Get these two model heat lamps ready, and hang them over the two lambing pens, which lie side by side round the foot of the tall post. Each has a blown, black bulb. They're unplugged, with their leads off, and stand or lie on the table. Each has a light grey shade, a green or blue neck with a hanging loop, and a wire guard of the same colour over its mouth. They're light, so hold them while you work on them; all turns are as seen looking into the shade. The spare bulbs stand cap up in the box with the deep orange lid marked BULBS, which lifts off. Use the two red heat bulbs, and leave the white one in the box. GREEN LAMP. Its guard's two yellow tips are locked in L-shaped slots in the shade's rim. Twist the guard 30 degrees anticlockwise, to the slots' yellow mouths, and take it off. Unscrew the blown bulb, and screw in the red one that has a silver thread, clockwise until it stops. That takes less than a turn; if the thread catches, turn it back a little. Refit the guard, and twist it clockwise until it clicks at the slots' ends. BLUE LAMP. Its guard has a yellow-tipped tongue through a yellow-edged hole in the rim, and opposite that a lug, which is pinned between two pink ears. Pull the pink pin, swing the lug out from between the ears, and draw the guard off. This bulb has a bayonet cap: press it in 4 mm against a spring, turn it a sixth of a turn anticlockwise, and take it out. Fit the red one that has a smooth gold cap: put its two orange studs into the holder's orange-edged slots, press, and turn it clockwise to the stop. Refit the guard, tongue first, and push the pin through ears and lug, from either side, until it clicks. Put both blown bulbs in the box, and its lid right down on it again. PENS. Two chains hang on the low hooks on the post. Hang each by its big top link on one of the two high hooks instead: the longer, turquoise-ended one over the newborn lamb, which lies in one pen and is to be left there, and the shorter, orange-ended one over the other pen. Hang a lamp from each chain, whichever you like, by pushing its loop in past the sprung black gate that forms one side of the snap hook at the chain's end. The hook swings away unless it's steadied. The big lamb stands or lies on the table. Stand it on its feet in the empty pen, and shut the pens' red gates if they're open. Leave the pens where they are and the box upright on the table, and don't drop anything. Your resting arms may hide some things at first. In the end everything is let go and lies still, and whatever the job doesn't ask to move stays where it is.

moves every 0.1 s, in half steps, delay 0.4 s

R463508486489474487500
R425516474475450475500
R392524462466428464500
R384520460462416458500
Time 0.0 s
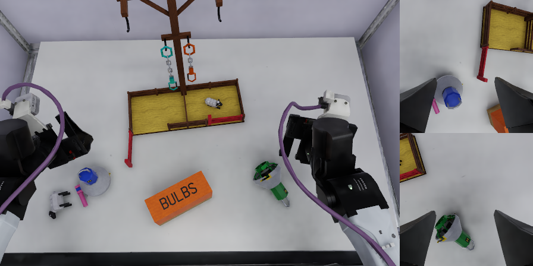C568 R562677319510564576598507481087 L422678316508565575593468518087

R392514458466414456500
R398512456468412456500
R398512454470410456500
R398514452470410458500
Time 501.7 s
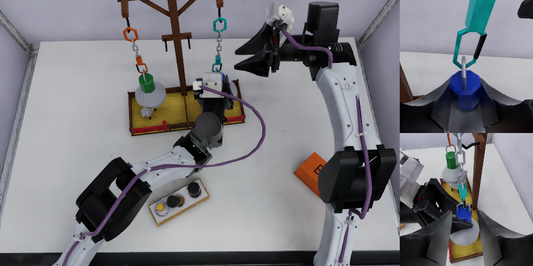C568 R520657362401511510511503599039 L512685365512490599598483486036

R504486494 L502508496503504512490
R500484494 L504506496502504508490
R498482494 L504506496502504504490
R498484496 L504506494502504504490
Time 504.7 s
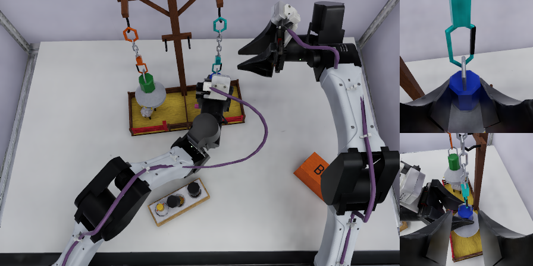C568 R522655361401509510511504599039 L511685365516489598599503485036

L500518500496500504500
L500518502496500504500
R514512497494508494506 L500518472496500504500
R530520494487516489506 L499518440496502504500
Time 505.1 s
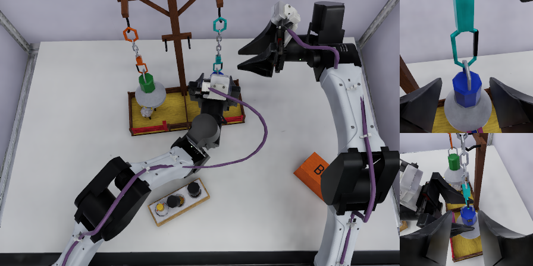C568 R522655361401509510511504599039 L511684365515487598599501485072

R530520494489518489500 L495512442
R537518488487520487505 L498478428
R539506482491520485505 L494448426509498490500
R539486476495522486500 L483446415509496490500
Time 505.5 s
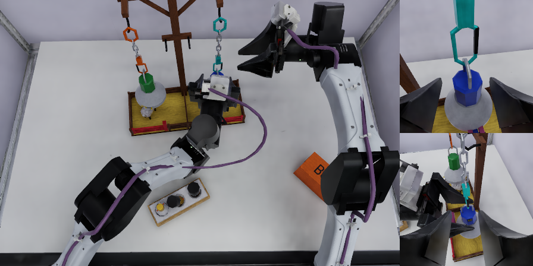C568 R522656361401510511512505599043 L510687364516489598599503484072

R531474476501516488500 L487450439509496490500
R533478474501518486505 L471448450502496498500
R537484476499520484505 L450448461496498504500
R540496472495522484500 L438454461491498510500
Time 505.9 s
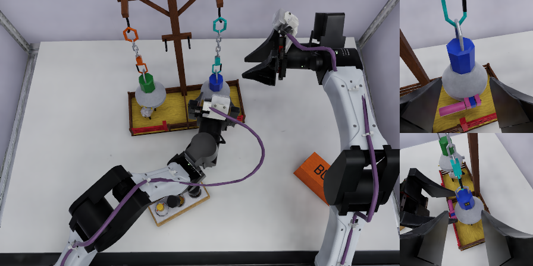C568 R526664361403517518520515597049 L509691352519493598598505482072

R548500467495524480506 L434452458489500511500
R554498463495526478506 L432468456485502515500
R546494466497524480500 L442496463483502519500
R554498457497524474505 L444498461481506521500
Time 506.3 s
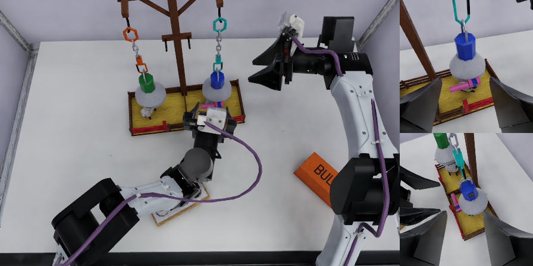C568 R531665359406523525529517594054 L506685342520493598598505480072

R561504449496526470505 L448492461479508521500
R569514438494528464509 L438490461477510521500
R574518430494528462506 L430478466475508519500
R557510445498520468500 L445492479479506515500
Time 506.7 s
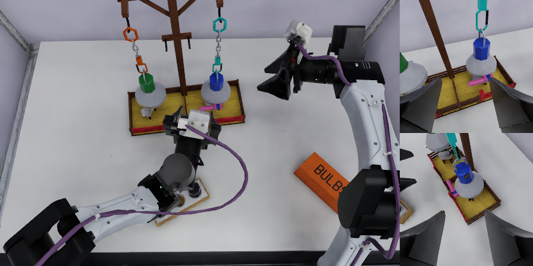C568 R537667355412533533541519589060 L496676335520498598598509480072

R555514447496518468505 L439516483475504521500
R555520445494516468505 L431542484469504524500
R555526441492514470500 L427550484467502526500
R557526437492514470506 L419548482465500524500
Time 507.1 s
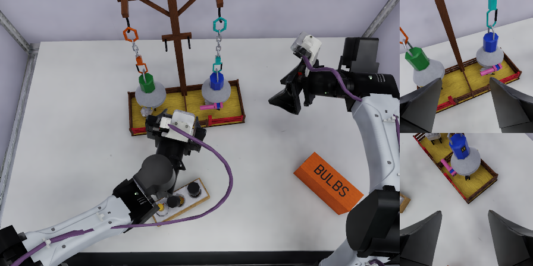C568 R546670347422547541554517583070 L487668329524505597596513476072

R555522439492514470505 L419552476463500522500
R553526437492512470500 L421562474461500522500
R556528433488512467506 L415566471457498522500
R560530429486512465506 L414564467455498522500
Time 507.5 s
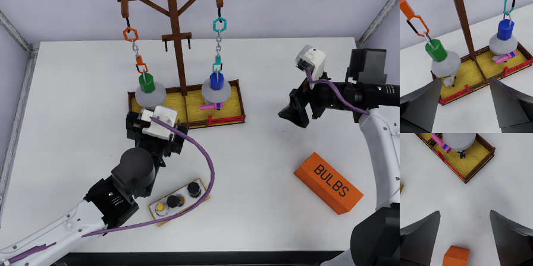C568 R553675340432559543562513578075 L476668328523516596595519474072

R556528435488510469500 L422556470457498518500
R556528431486510469500 L422536468459496514500
R558528427484508467500 L422514470462494508500
R554524429486508469500 L429494474466494504500
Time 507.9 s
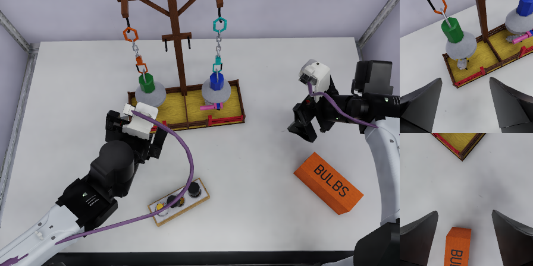C568 R559679333443570543567510573083 L463671325520532593593523472072

R554524427484506469500 L428478470470492500500
R554524425484504469500 L428478464468490498500
R550524429484504471500 L432482462470490498500
R548530426482502471500 L428486456466488496500
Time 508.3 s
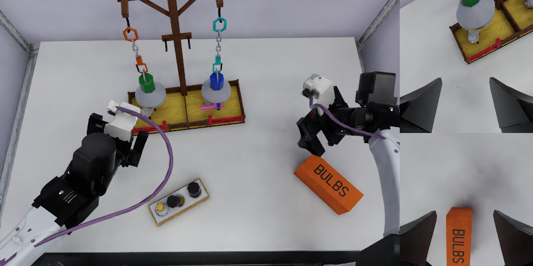C568 R567685324455581539572507569085 L450676320514550585592524470072

R548534428479502473500 L429490448464488494500
R541528438483502477500 L440494453468488494500
R539534440481502477500 L443496445466486494500
R537538438481500477500 L443500439462486492500
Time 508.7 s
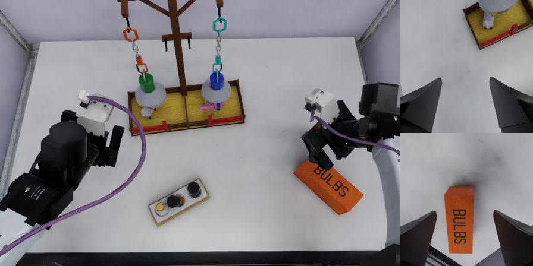C568 R573689316466589532574504567085 L439671317510560580594520473072

R529528449485500481500 L457500452470488492500
R529530449487498481500 L455498445468486490500
R529530453489498483500 L459498440468486490500
R524526457491498485500 L467494448474488491500
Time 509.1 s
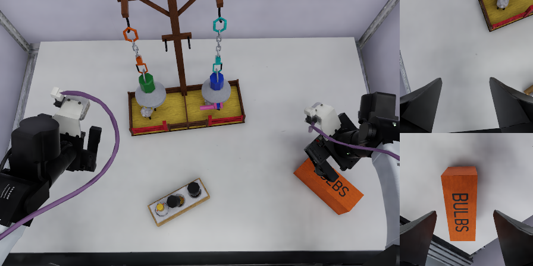C568 R578694308475594523576503565085 L428670311505570571596515478072

R519514473497500488500 L467490450476486491500
R515500489503500490500 L477492451476488491500
R510498493504500492500 L475488453479486489500
R508498492504498494500 L480490463482488491500
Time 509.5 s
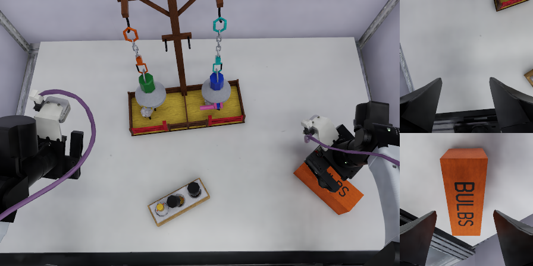C568 R581700301481597514575505565085 L421669304503578562598509484072

R508498492 L486492467484490491500
R506496494 L490492471486492493500
R506498496 L489490475488492493500
L489488477490492493500
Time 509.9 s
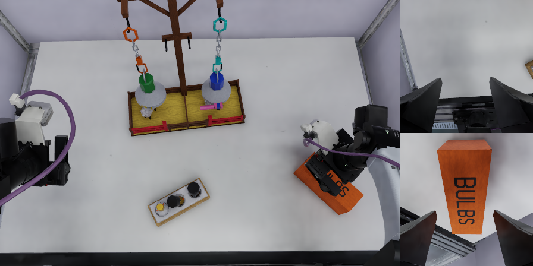C568 R582702300484598513576504565085 L416667298501583555599505490072

L489490479490492493500
L491488481490492493500
L491488481492492494500
L495490486492494496500
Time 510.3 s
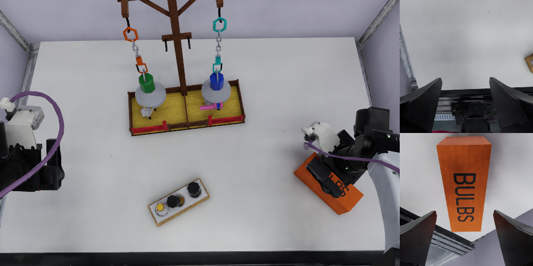C568 R583701299486598515575501566085 L414667294501586551600502494072

L497494490494496496500
L500494494494498496500
L500494496
L500494498
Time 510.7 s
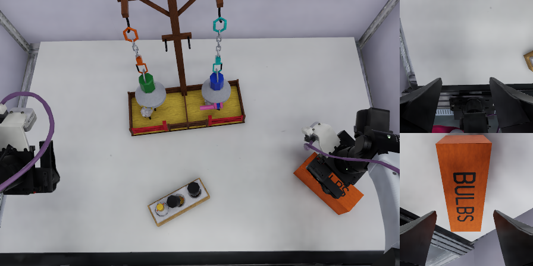C568 R583701299486598515575501566085 L412665292501587549600500498072

L500494498
hold
hold
L500504500
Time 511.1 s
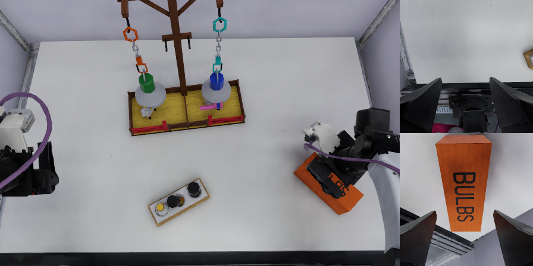C568 R583701299486598515575501566085 L412665291502588548600499498072

hold
hold
hold
hold
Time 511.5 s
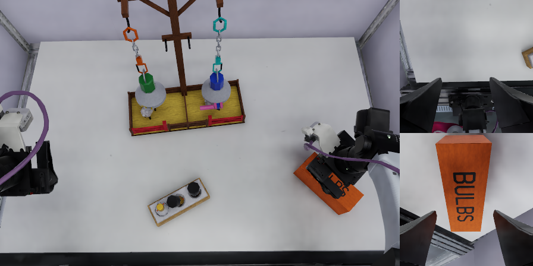C568 R583701299486598515575501566085 L412664291502588547600499498072

R496522502
R494538504
R494550504
R494536508
R497532512500500500500
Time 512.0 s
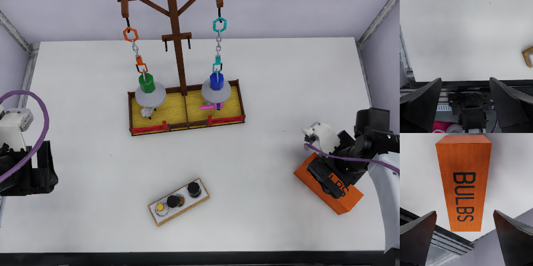C568 R583701299486598515575501566085 L412665291502589546600498499072

R497530512
R495532510
R496532506
R496528506
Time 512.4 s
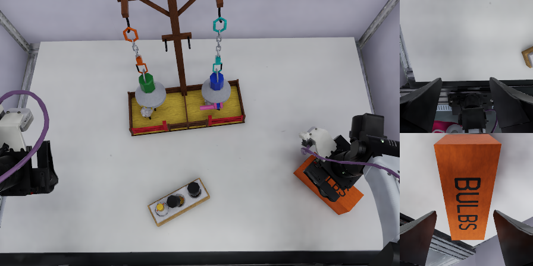C568 R583707298486598514575502566085 L412665291502589546600498499072

R494526508
R494526506500498502500
R494524506
R494518506
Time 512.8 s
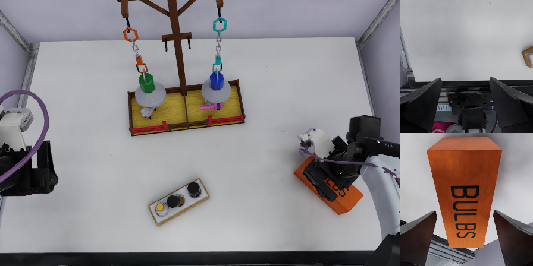C568 R583710299486598514575502566085 L412665291502589546600498499072

R494514506
R494510506
R492510502
R492508502
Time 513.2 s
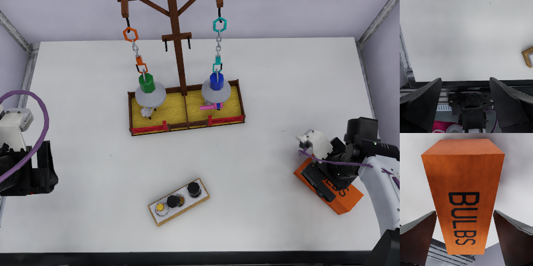C568 R583713299486598514575501566085 L412665291502589546600498499072

R492508500
R492508500
R494504502
R494502502
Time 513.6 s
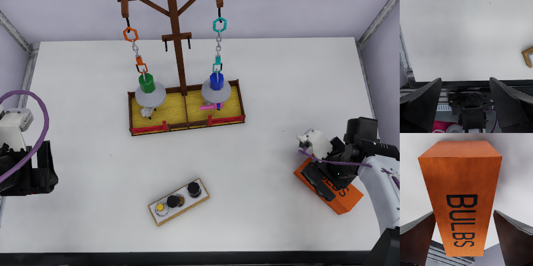C568 R584713299486598515575501566085 L412665291502589546600498499072

R496500502
hold
hold
hold
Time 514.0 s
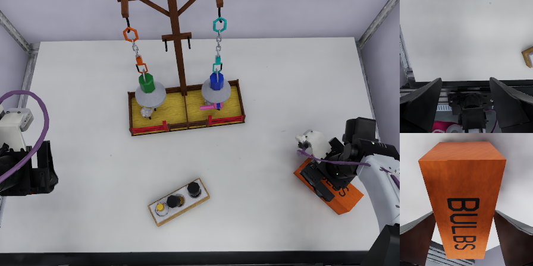C568 R583714299485598514575502566085 L412665291502589546600498499072

hold
R500498500500502500460
R500500500500500500460
R500500500500500500460
R500500500500500500460
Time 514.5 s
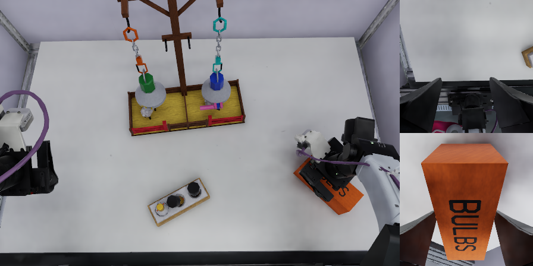C568 R583714299485598514574502567085 L412665291502588547600498499072

R500500500500500500460
R500500500500500500460
hold
hold
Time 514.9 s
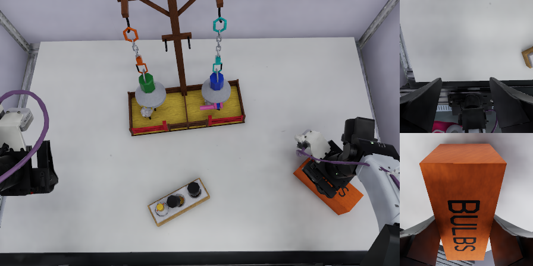C568 R583714299485598514574502567062 L412665291502588547600498499072

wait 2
R498476498
R498454496
R496432500
R494414508502498498490
R475400517504488498490
R457398516502480498490
R423396518502466498490
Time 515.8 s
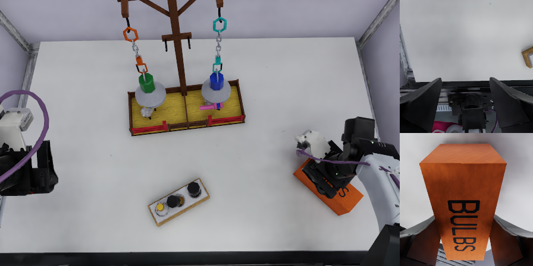C568 R582713299484598513574503567062 L412665291502588547600498499072

R399394519502456498490
R379400515504448498490
R373406513504446498490
R377430507502450498490
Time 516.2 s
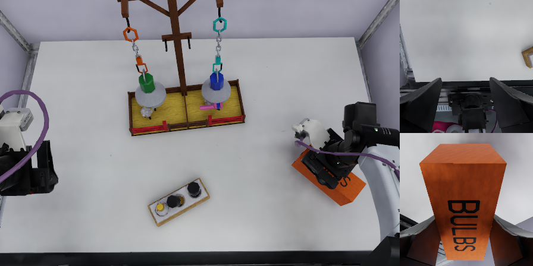C568 R578701304484598514569501572062 L412665291502588547600498499072

R384448506502452498490
R384468500500452498490
R380476496500450496490
R374486491500450496490
